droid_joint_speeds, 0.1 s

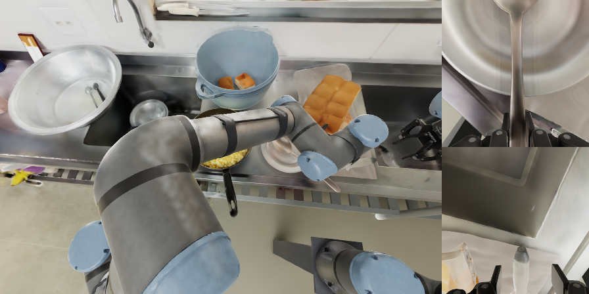R joints -111 -101 -114 -68 105 49, 391 -564 99, -10 32 -94, -95 -31 0, 55. L joints -143 -127 -83 -60 90 -101, 308 -287 51, 0 0 -100, 74 -67 0, 18. Camera 66 -3 763, 39 10 -91, 11 -99 -6

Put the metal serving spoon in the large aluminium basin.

[0.00, 0.00, 0.00, 0.00, 0.00, 0.00, 0.37, 0.00, 0.07, 0.08, -0.15, 0.00, 0.00, 1.00]
